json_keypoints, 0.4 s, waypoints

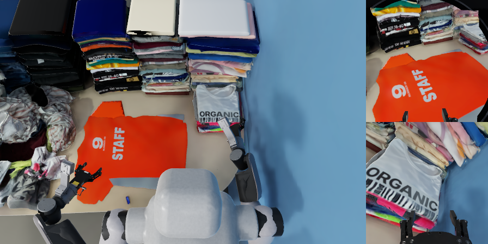R 483 -244 172, 89 -10 -44, 16 -84 52, 70. L 258 435 172, 76 -30 -57, -36 -93 0, 70. Camera -32 32 1252, 43 -2 -90, -2 -100 1
{"right": {"points": [375.9, -232.0, 224.7, 475.8, -205.9, 148.7, 490.6, -281.6, 195.9]}, "left": {"points": [166.8, 470.7, 240.9, 242.0, 392.6, 172.5, 275.0, 476.8, 172.4]}}

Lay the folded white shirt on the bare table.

{"right": {"points": [367.4, -209.0, 202.6, 465.5, -198.7, 120.7, 489.7, -246.4, 193.5]}}
